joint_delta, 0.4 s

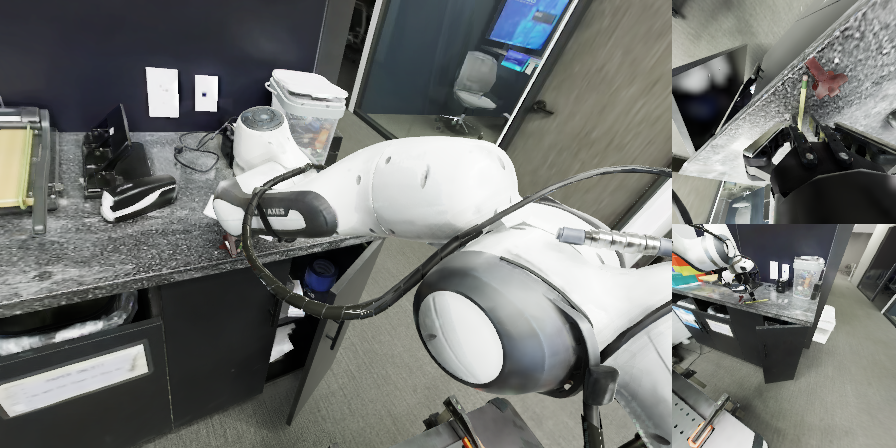R joints 17 63 -3 -58 -13 139 56, 837 191 31, 35 -10 -93, 52 85 11, 29. Camera 194 363 572, 69 -43 -59, -36 -90 23

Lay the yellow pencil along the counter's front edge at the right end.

R491536510549505486477499
